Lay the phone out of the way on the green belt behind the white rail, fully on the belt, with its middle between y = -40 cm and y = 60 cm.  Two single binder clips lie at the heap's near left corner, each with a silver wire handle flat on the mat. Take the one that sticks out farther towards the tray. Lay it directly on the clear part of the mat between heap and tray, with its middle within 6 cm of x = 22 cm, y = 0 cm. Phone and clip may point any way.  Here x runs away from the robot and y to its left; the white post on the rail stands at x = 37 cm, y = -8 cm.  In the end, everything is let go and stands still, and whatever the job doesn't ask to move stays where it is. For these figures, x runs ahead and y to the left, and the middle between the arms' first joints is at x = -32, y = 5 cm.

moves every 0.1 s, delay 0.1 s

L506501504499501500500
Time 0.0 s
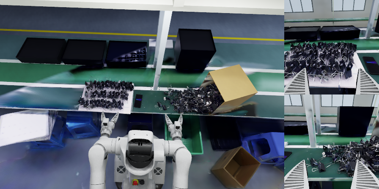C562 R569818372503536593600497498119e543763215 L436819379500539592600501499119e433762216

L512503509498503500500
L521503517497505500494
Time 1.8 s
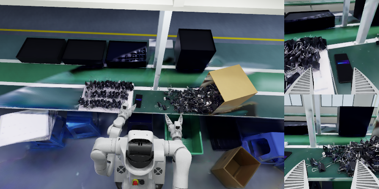C562 R569818372503536593600497498119e543763215 L478831406519558580597500477092e432809271

L524518520496496500500
L514511515498497500500
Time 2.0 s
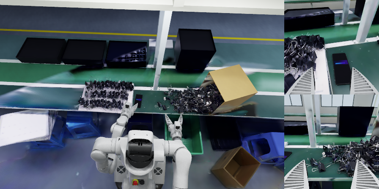C562 R569818372503536593600497498119e543763215 L483835409517560578598500479089e436811276

L513509513498497500500
L512511513498497501500
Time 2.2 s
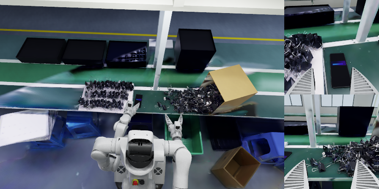C562 R569818372503536593600497498119e543763215 L485837411515561578598500481089e441812279

L515510513498498500500
L511508511499498500500
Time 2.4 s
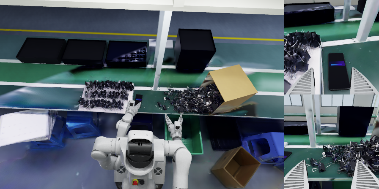C562 R569818372503536593600497498119e543763215 L488840413514563577598499482089e444812281

L509505510499498500500
L507504507
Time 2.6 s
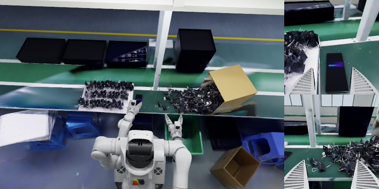C562 R569818372503536593600497498119e543763215 L491841415513563576599499484089e447812283

L505503506499498501494
L503503505500498501494
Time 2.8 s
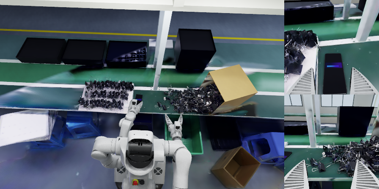C562 R569818372503536593600497498119e543763215 L492842416512564576599499485086e449812284

L504502505
L503503504500499500500
